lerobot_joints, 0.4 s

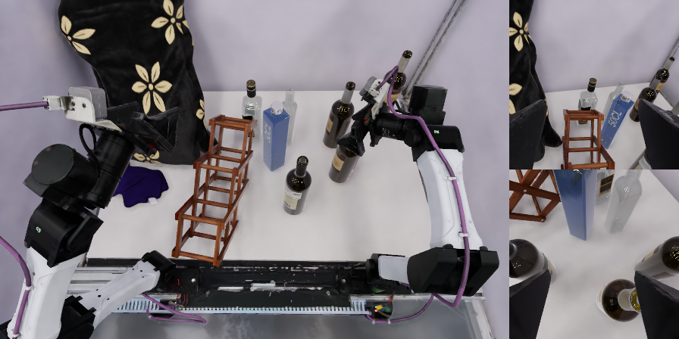R joints -5 75 80 -45 -51 -36, 328 -206 322, 53 75 -40, 83 -56 5, 84. L joints -33 47 88 -31 -15 -8, 213 214 538, 94 -30 16, -33 -93 19, 84. Camera -160 12 968, 49 3 -87, 1 -100 -3
{"right_j1.pos": -4.5, "right_j2.pos": 74.8, "right_j3.pos": 79.8, "right_j4.pos": -44.6, "right_j5.pos": -51.2, "right_j6.pos": -35.9, "right_grip.pos": 99, "left_j1.pos": -32.8, "left_j2.pos": 47.2, "left_j3.pos": 88.0, "left_j4.pos": -31.2, "left_j5.pos": -15.0, "left_j6.pos": -8.4, "left_grip.pos": 100}

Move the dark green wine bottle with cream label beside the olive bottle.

{"right_j1.pos": 3.3, "right_j2.pos": 71.2, "right_j3.pos": 78.3, "right_j4.pos": -55.9, "right_j5.pos": -48.2, "right_j6.pos": -40.3, "right_grip.pos": 100, "left_j1.pos": -32.8, "left_j2.pos": 47.2, "left_j3.pos": 88.0, "left_j4.pos": -31.2, "left_j5.pos": -15.0, "left_j6.pos": -8.4, "left_grip.pos": 100}
